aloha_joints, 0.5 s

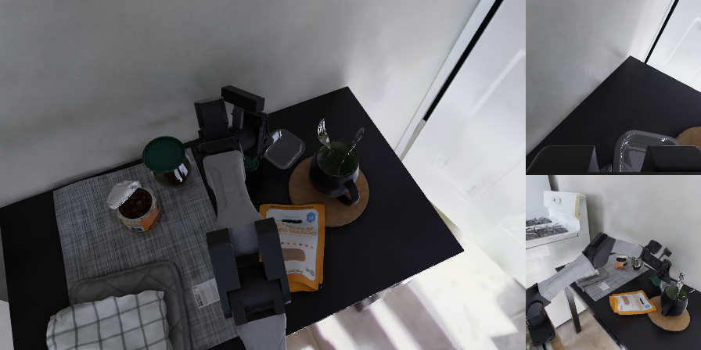R joints -8 157 132 -18 48 20, 606 -198 39, 38 -80 -46, -82 -52 23, 10. Camera 152 -6 780, 44 -18 -88, -37 -93 0
[-0.131, 2.744, 2.308, -0.320, 0.845, 0.353, 0.14]

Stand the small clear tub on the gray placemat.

[-0.102, 2.502, 2.041, -0.173, 0.807, 0.294, 0.07]
